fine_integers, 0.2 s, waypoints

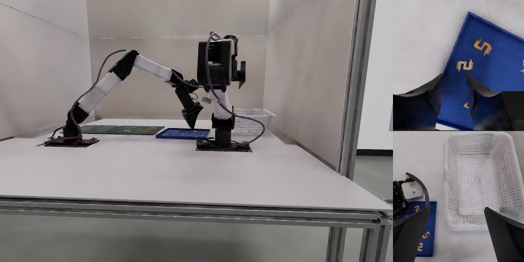R 233 -332 236, 90 -7 -43, -8 -100 0, 94. L 291 -157 36, 16 -47 -87, -95 -33 0, 36. Camera -890 -273 226, 98 8 -18, 8 -100 0
23288,-33171,23639,26235,-1012,16541,9429,29084,-15728,3591,22620,-16150,6022,3635

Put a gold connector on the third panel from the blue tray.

23282,-33183,23647,26218,-1022,16556,9401,28122,-17255,4182,21920,-16688,6040,3558
